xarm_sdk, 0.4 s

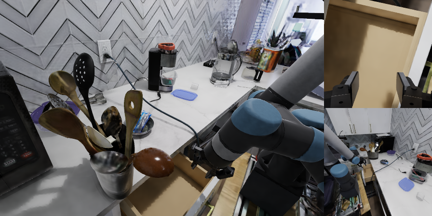R 191 228 26, 29 -9 -95, -93 -26 -26, 43. Camera 76 576 463, 56 -63 -53, -72 -69 6
arm.set_servo_cartesian([191.2, 228.0, 26.2, -164.8, -9.0, -77.1])
arm.set_gripper_position(426)

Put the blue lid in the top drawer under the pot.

arm.set_servo_cartesian([288.0, 148.7, 60.2, -166.5, -8.8, -66.2])
arm.set_gripper_position(427)
